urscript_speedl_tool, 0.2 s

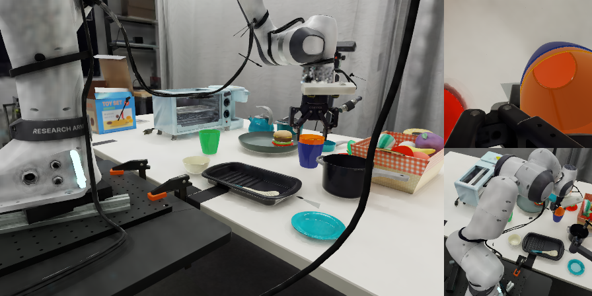R 275 210 824, 0 100 0, -100 0 3, 78. Camera 296, 0 28 96, 100 0 0

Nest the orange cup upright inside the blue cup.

speedl(in_tool([0.000, -0.005, -0.001, 0.01, 0.01, -0.01]), a=5)
rq_move(0)
